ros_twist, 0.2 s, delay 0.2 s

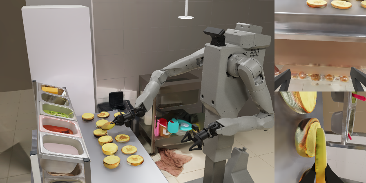R 825 -103 67, 95 -1 -30, 30 -7 95, 8. L 451 245 17, 93 -1 -35, 0 -100 2, 89. Base. Camera 1274 1470 895, -35 -87 -34, -93 37 0

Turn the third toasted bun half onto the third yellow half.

right_twist: {linear: {x: 0.067, y: 0.001, z: 0.030}, angular: {x: -0.03, y: -0.03, z: 0.01}}
right_gripper: {position: 0.006}
left_twist: {linear: {x: 0.000, y: 0.000, z: 0.000}, angular: {x: 0.00, y: 0.00, z: 0.00}}
left_gripper: {position: 0.089}
cmd_vel: {linear: {x: 0.000, y: 0.000}, angular: {z: 0.00}}
